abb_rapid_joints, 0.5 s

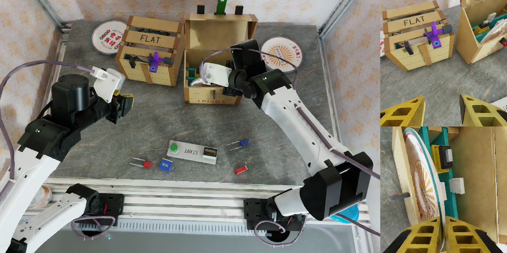R joints 24 94 79 -38 0 -62, 399 -123 191, 55 26 -79, 84 -15 53, 5. L joints -17 60 57 -35 6 6, 300 178 249, 70 -36 -62, -46 -89 0, 37. Camera 10 -29 844, 32 2 -95, 3 -100 -1
T_ROB_R: MoveAbsJ [23.6,93.7,79.2,-37.9,-0.5,-62.0], vmax, fine, tool0;
T_ROB_R: g_MoveTo 4.6;
T_ROB_L: MoveAbsJ [-16.6,59.9,57.0,-35.0,6.0,6.0], vmax, fine, tool0;
T_ROB_L: g_MoveTo 37.0;

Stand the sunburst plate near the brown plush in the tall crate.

T_ROB_R: MoveAbsJ [23.3,94.5,77.2,-36.1,-0.9,-61.4], vmax, fine, tool0;
T_ROB_R: g_MoveTo 0.0;
T_ROB_L: g_MoveTo 35.7;
